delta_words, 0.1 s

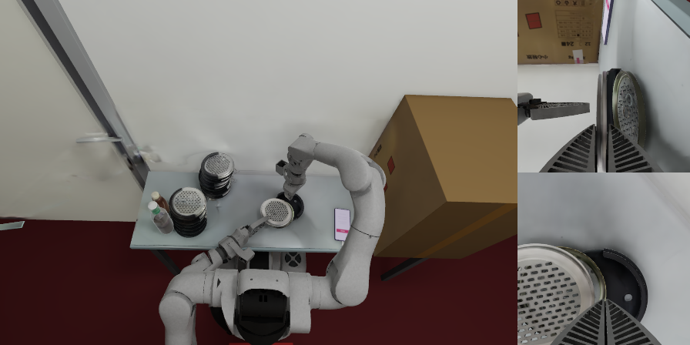R 177 1213 618, 0 100 0, 71 0 70, 0. L 63 1230 511, 74 16 66, -12 99 -10, 12. Camera 1295, 2 85 53, 100 -3 0

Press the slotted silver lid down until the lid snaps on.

R right 0 tipaway 0 L right 4 down 4 away 4 tipaway 0 close 12
